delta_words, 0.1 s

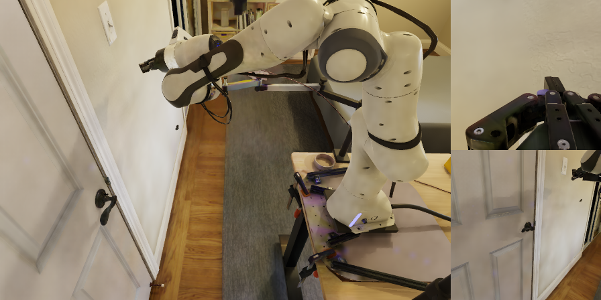R -284 424 867, -77 38 52, -58 -6 -82, 2. Camera 859, 0 69 72, 100 0 0

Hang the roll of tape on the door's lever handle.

R right 11 down 26 near 26 tipnear 3 tipright 5 open 1
